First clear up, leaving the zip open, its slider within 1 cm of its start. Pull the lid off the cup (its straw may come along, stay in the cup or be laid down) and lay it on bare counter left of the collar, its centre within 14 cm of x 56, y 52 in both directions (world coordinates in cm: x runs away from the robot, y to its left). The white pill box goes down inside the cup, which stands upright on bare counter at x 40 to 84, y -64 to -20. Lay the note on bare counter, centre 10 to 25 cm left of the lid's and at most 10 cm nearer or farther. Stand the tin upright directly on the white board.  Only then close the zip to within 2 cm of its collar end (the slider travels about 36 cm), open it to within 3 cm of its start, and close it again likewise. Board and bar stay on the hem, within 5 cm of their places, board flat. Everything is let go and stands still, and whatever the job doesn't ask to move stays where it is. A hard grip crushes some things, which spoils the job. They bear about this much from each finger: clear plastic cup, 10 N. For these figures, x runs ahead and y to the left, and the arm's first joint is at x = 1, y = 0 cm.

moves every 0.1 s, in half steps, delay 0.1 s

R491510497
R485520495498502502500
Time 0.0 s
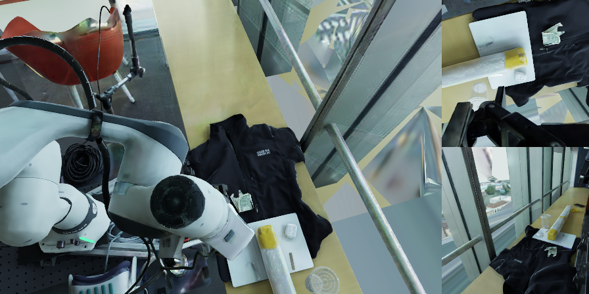C563 R506675294522596515494486599085e379575298

R463548488495504507500
R446570481494506509500
R424600471490508512500
R409620465488510514500
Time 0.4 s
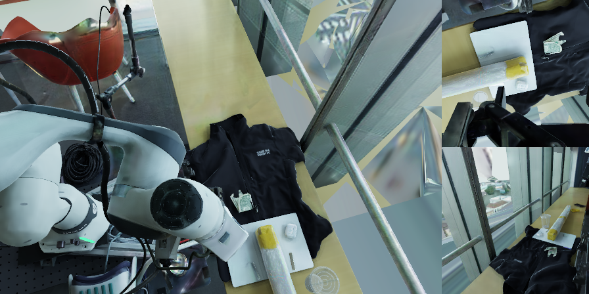C563 R501682293518597514495487599085e380575299

R400632463486512515500
R396636464487512517500
R398634465486512515500
R402634464486512515500
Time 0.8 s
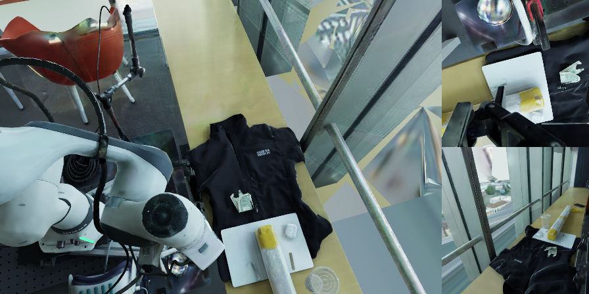C563 R486702289510599508501492600085e382574300

R412632463486510513500
R420630459488508512500
R438618460490506510500
R452606460493506507500
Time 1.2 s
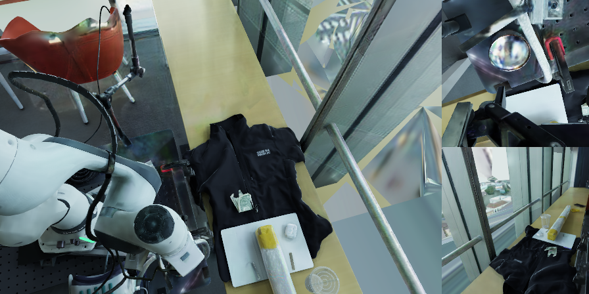C563 R473721285503600503505497600085e392573301

R469580465495504505500
R480558469
R492534479
R500516486
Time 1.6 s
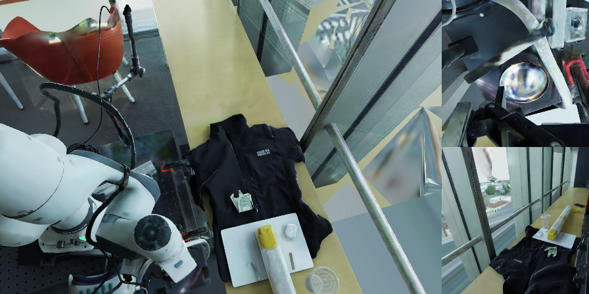C563 R467733281500600500508500600085e406574300

R505504491
R507498493
R507498495
R505498495
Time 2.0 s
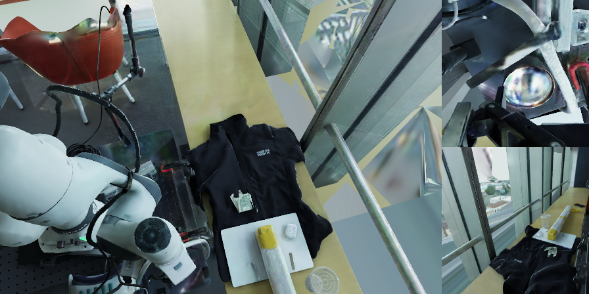C563 R467734280500600500508500600085e409575300

R504498497
hold
hold
hold
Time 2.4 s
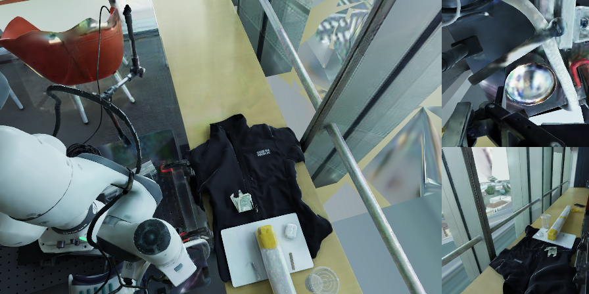C563 R468734279500600500508500600085e409575300

hold
R500502498500504500500
R501504496500508500500
R501510492500516500500
R502516486498522502500
R503522483498524502500
R503528483498526502500
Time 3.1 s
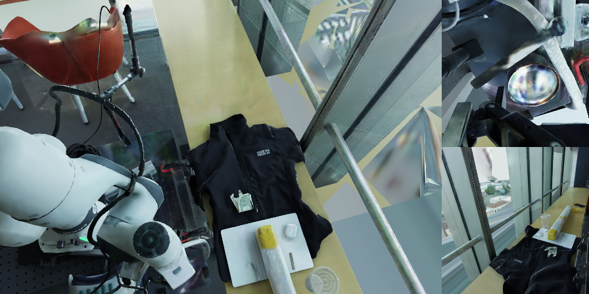C563 R468735278501600500514500599085e410575300

R504530487498522502500
R503532491498514502500
R503532495498506502500
R504532499
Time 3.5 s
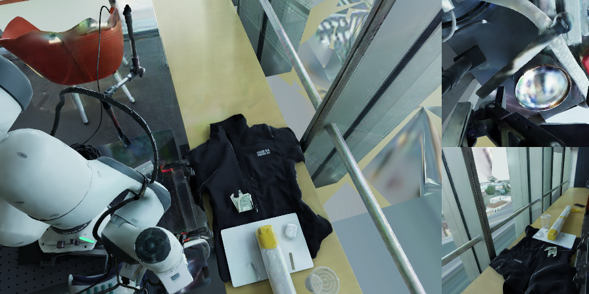C563 R468738276501600500524500597085e416576301

R502532502
R502532500
R499530496
R499528494
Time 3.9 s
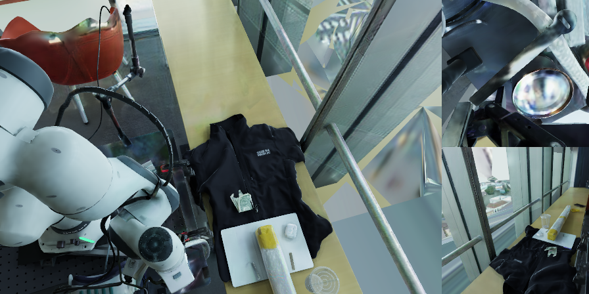C563 R468742277500600500525500597085e423578302

R501522494
R501516496
R502510498
R502506500
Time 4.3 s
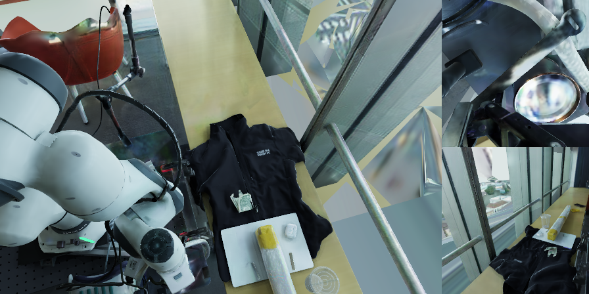C563 R468745276500600499525501597085e427580301

R502504500500500500460
R502502500500502500460
R502502500502502500460
R500502500502502500460
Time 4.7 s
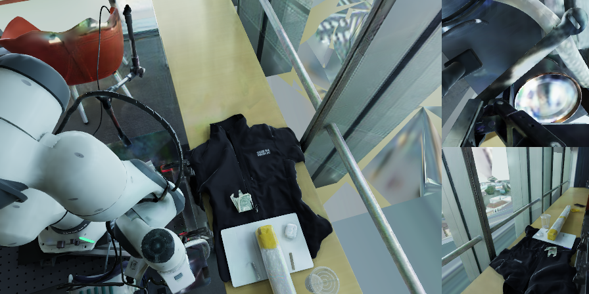C563 R468745276500600499524501597068e428581301

R500502500500500500460
R498502500500500500460
R498502500500500500460
hold
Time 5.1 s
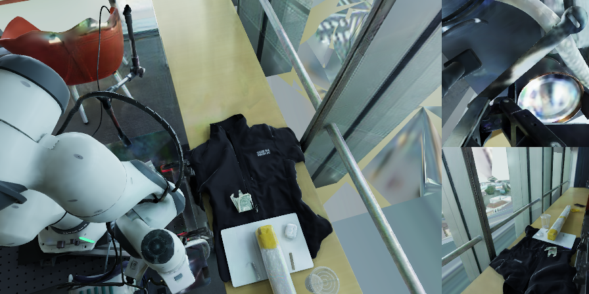C563 R468745276500600500525500597064e428581301

hold
hold
hold
hold
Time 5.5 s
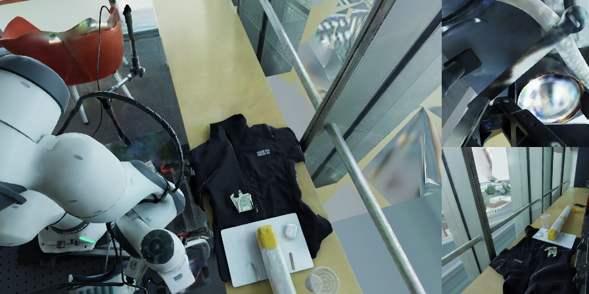C563 R468745276500600500525500597064e428581301

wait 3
R501494504
R501486508
R516466520
R532448531
R570434549
R603428563504504499490
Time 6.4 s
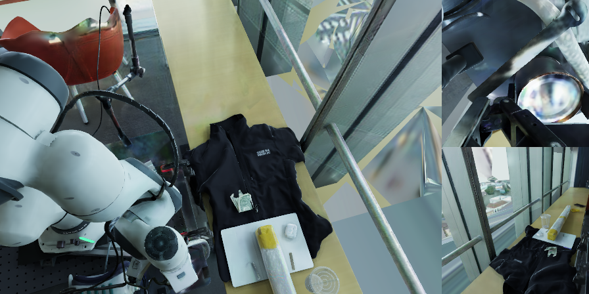C563 R471743276499600497523503597064e427580302

R637438565506504499490
R661454559504504499490
R670480551
R673506547501506504490
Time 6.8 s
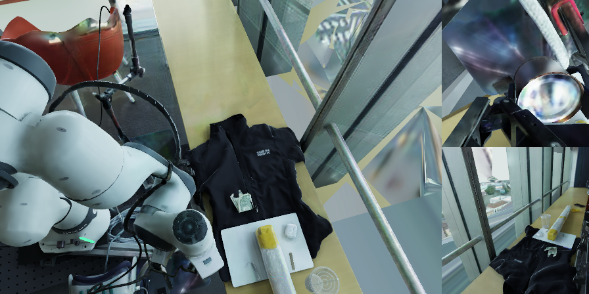C563 R490736285502600499522500598064e425579305

R655546540501506506490
R638578535499506506490
R604612524499506506490
R576634515499506506490
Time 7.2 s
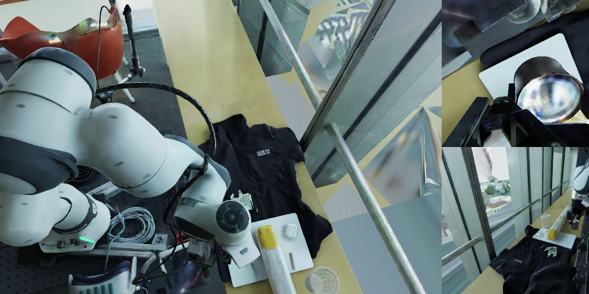C563 R511740291502600500523500597064e439587309

R549638503499504504490
R536632496
R527606493
R525578494
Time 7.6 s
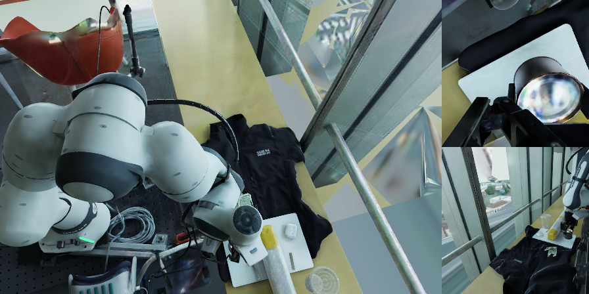C563 R516761293499600499524501597064e455601311

R524544496
R524518498
R518504501
R514504502
